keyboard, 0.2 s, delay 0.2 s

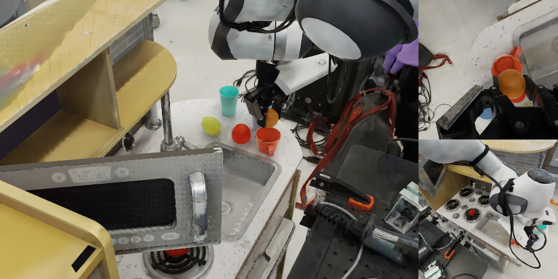R 133 730 895, 1 100 0, -77 1 -63, 41. Camera 816, 0 66 75, 100 0 0

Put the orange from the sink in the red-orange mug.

> f15 s1 x40
